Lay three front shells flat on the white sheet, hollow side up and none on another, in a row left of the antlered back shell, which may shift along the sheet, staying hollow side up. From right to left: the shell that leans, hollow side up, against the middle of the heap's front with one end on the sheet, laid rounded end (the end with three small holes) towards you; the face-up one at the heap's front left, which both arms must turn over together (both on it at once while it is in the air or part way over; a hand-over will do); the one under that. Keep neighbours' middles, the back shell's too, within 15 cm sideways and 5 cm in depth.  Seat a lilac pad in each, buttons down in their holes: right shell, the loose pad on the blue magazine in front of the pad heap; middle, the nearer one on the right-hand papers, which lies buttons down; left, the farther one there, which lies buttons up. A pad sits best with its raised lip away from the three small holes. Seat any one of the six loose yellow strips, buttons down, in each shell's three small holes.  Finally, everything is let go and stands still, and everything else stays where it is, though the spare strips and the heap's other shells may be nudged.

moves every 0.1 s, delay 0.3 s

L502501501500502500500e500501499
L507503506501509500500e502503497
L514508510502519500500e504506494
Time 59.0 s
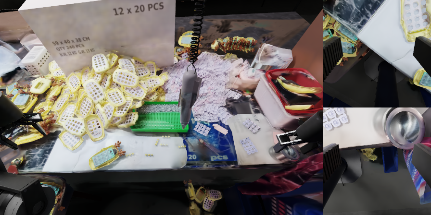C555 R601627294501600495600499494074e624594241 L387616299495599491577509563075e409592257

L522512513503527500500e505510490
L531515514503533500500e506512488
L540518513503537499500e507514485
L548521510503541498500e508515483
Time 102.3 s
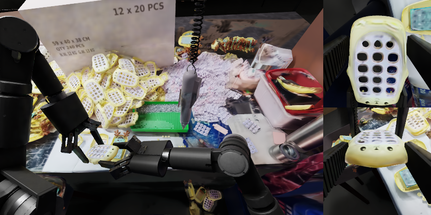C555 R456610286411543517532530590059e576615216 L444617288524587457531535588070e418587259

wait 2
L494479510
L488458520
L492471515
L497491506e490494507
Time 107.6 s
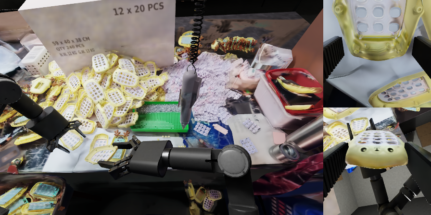C555 R455610286411542517468470410059e545610200 L407649308516598491555499583073e373600247

L500500500501500500494
L500500500501500500494
L500500500500500500488
L500500501500500500488
L500500500500500500488
L500500500500500500488
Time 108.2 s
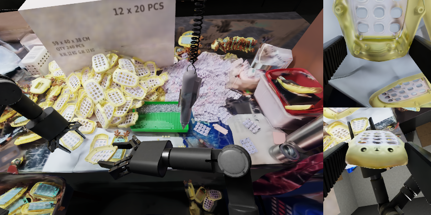C555 R455610286411542517468470410059e545610200 L407649308515598491555499583062e373600246

L500500500500500500494
L500500500500500500494
L504493498500500500494
L508487495500500500504
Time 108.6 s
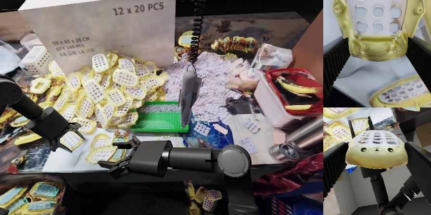C555 R455610286411542517468470410059e545610200 L407649308515598491555499583060e374600246

L506492498
L502497501
hold
hold
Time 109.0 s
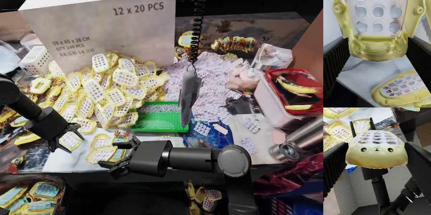C555 R455610286411542517468470410059e545610200 L408646307515598491556499583060e374600247

hold
L499500499501502500500e497500499
L495500497501509501500e491499499
L489500494502516502500e484496499
L484500492502522502500e476494497
L480502488501527502500e471491497
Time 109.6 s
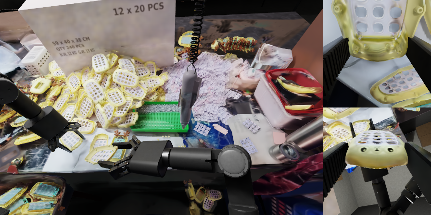C555 R455610286411542517468470410059e545610200 L408646306514598490561499579060e372599247

L477502485501530502500e468489496
L476502481500531503500e467488495
L476503479498530503500e469487495
L478503479497528502500e472487495
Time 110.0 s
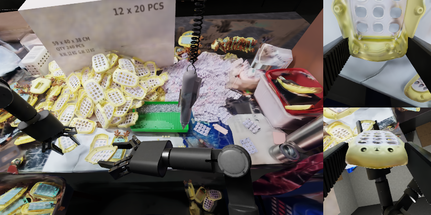C555 R455610286411542517468470410059e545610200 L401646302508599488588498548060e363596246

L481502481497523501500e476488495
L484502485497518500500e481491495
L490502490498510500500e488494496
L496501496500503501500e495498498
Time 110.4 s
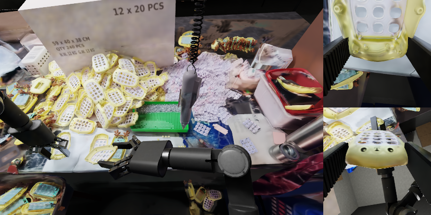C555 R455610286411542517468470410059e545610200 L392647293500599483600501508060e352591245

hold
hold
hold
hold
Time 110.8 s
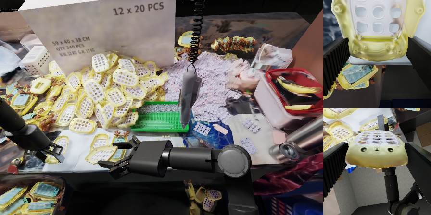C555 R455610286411542517468470410059e545610200 L390647291498598482600502499060e348589244

L500501499
L500502499
L500502500
L500502500
L500503500
L500503500
L501503500
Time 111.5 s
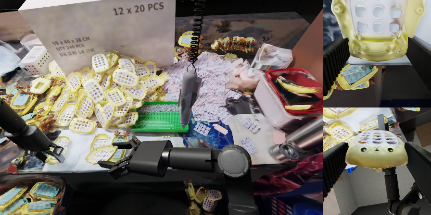C555 R455610286411542517468470410059e545610200 L390648291498598482600502499060e348590244

L501502500
L500502500
L500500500
L500500500
